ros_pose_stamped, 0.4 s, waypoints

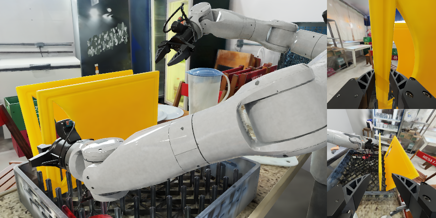R 508 207 337, 5 82 -56, 100 -1 7, 56. L 527 622 169, 99 -1 -15, -1 -100 0, 32. Camera -83 866 460, 64 -71 -31, -74 -67 1
right_pose: {position: {x: 0.5079, y: 0.2075, z: 0.3372}, orientation: {x: -0.617, y: -0.633, z: -0.353, w: 0.306}}
right_gripper: {position: 0.0564}
left_pose: {position: {x: 0.5267, y: 0.6222, z: 0.1693}, orientation: {x: 0.758, y: -0.004, z: 0.652, w: 0.003}}
left_gripper: {position: 0.0324}

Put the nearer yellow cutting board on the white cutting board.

right_pose: {position: {x: 0.5070, y: 0.2169, z: 0.3323}, orientation: {x: -0.617, y: -0.634, z: -0.353, w: 0.305}}
right_gripper: {position: 0.0560}
left_pose: {position: {x: 0.5261, y: 0.6221, z: 0.1705}, orientation: {x: 0.758, y: -0.005, z: 0.653, w: 0.003}}
left_gripper: {position: 0.0000}
